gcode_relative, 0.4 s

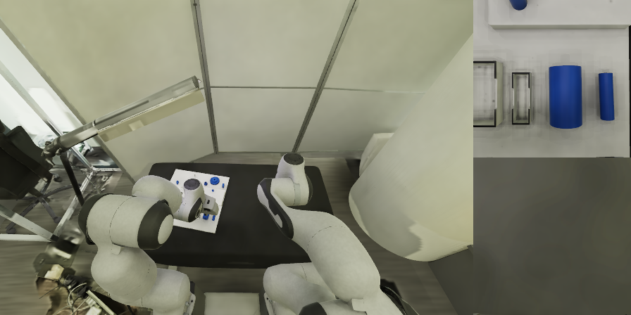R 332 -240 307, 1 0 -100, 2 -100 0, 77. L 371 152 104, 1 0 -100, -21 -98 -1, 45. Camera -121 -32 1116, 66 -2 -75, -3 -100 0

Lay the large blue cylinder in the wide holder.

T1 G91 G1 X0.0 Y0.0 Z0.0 A0.0 B0.0 C0.0 S78.0
T2 G91 G1 X17.7 Y-12.6 Z-31.5 A-0.4 B0.0 C0.4 S44.9
